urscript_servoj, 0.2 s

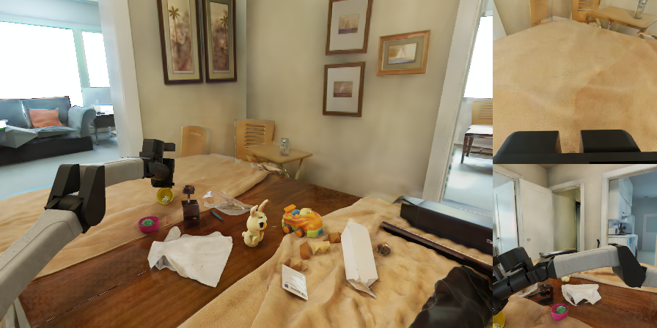R joints 39 165 155 -14 -3 -3, 560 469 50, 67 62 -42, 69 -73 2, 0. Camera 126 -466 437, 63 72 -29, 76 -65 0
servoj([0.6856, 2.8846, 2.7066, -0.2527, -0.0590, -0.0439])
rq_move(255)

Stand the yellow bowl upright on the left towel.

servoj([0.6856, 2.8761, 2.6652, -0.2437, -0.0566, -0.0321])
